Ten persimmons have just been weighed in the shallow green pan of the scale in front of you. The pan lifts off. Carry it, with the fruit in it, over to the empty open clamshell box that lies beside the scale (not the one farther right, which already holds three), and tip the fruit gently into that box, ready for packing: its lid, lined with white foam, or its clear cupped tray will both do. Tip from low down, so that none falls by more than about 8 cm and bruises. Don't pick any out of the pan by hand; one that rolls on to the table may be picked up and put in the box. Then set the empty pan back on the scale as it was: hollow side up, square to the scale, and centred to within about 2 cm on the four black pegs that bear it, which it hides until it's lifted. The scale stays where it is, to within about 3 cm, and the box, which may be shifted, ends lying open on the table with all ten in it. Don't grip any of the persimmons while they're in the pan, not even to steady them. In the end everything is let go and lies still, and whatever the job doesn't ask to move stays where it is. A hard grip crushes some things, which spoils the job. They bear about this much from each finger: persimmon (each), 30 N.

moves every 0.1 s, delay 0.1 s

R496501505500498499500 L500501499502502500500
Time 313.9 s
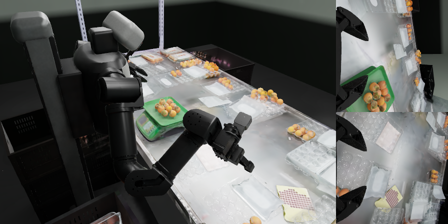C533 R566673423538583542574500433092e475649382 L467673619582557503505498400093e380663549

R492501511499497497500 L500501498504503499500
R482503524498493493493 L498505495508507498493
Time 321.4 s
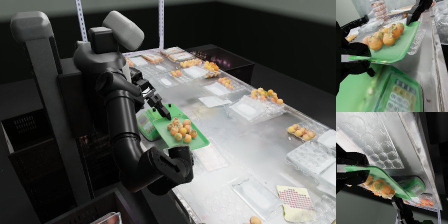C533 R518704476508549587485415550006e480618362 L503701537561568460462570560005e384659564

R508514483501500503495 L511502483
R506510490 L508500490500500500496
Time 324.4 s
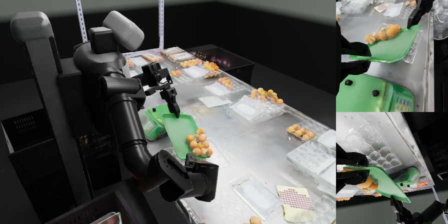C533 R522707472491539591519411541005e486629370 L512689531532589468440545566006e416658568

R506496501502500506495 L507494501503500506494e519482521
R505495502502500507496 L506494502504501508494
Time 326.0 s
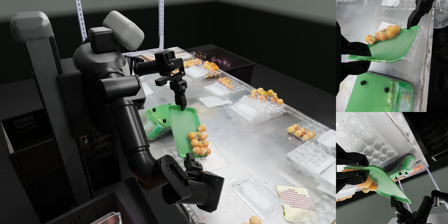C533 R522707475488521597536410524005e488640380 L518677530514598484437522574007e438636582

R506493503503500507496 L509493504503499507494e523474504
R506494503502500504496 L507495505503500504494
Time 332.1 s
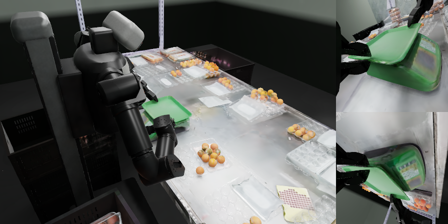C533 R500700534508553585469421553005e487652394 L481701594574555461469579554006e379602602

R503501500 L502501499
R503501500 L502501499
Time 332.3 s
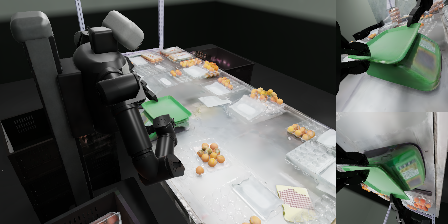C533 R500700534508553585469421553005e487652394 L481701594574555461470579554006e379602602

R503501500 L502501499
R503501500 L502501499
R503501500 L502501499
R503501500 L502501499
R503501500500501499514 L501501499499500500514
R503501500500501499514 L501501499499500500514
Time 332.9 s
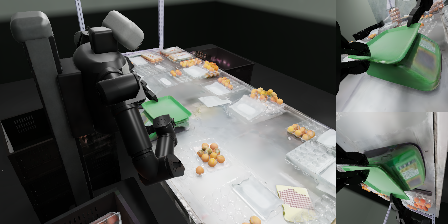C533 R500700534508553585469421552007e487652394 L481701595574555461469579554007e379602602

R502501500499502500511 L502500498500500500511
L502499496
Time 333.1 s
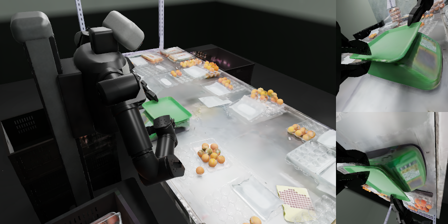C533 R501701534510554584470421554017e486652394 L481702595574555462469578554017e379602602

R499498501 L501499496
L500499498
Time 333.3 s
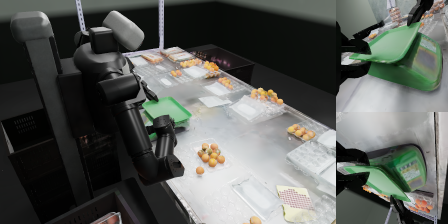C533 R501701534510553584470421554017e486653394 L481702595574555462469579554018e379602602

hold
R500497497500500500517 L497497501499500500517
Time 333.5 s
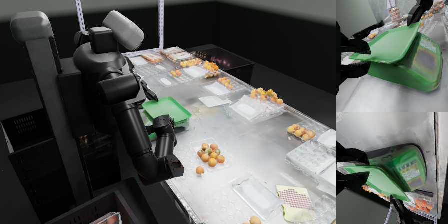C533 R501701534510553584470421553017e486652394 L481701594574555461469579554018e379602602

R499496493500500500517 L494495503500500500517
R499490485500500500524 L488489509501500500524
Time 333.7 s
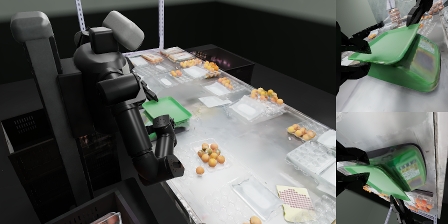C533 R500700533510553584470421553029e486651392 L480701594574555461469579553030e378602601

R499485479500500500516 L483482511500500499516
R499479475500500499510 L480476515501499499510
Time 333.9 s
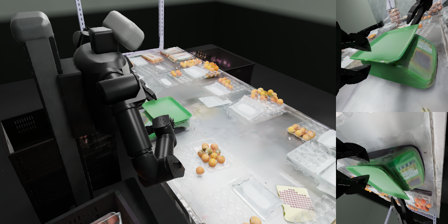C533 R500696527509553584470421553043e487648387 L475697596574555460469579553044e374600600

R498475472 L478473516
R497472473 L479469515
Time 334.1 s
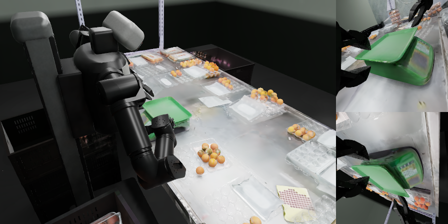C533 R499692523509553584469421553045e487644383 L471693598573555461469579553046e370598598

R498472474 L480467515
R499479482 L487475511
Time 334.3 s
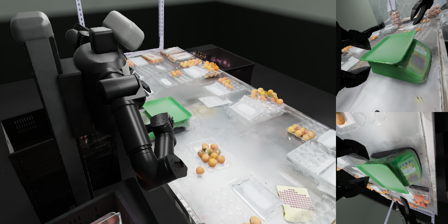C533 R499686518510553584470421553045e488638378 L466687601573555461469579553046e366595596

R500486489 L494483508
R500493495 L498491503
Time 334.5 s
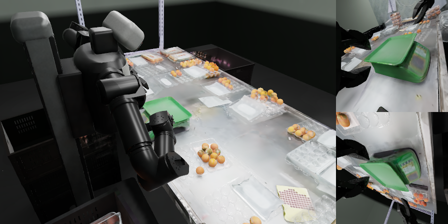C533 R498683515510553584469421553045e489634375 L464684602574555461469579553046e363594595

R501498498 L500495502
L501498501
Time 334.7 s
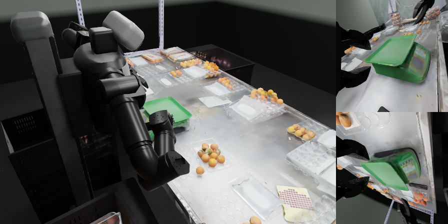C533 R498682515509553584469421553045e489634375 L464683603574555461469579553046e363594595

L501498501
L501498501
L501499501
hold
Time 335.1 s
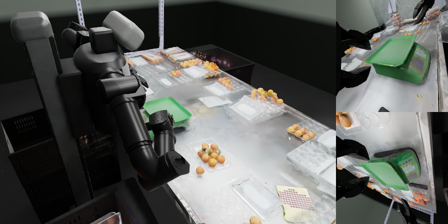C533 R498682515510553584469421553045e489634375 L465683603574555461469579553046e363594595

hold
hold
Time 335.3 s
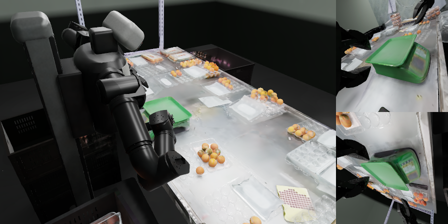C533 R498682515510553584469421553045e489634375 L465683603574555461469579553046e363594595

hold
hold
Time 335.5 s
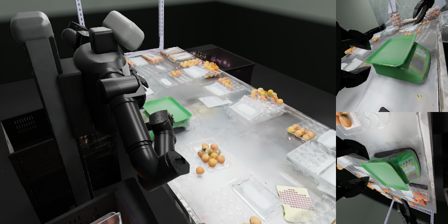C533 R498682515510553584469421553045e489634375 L465683603574555461469579553046e363594595

hold
hold
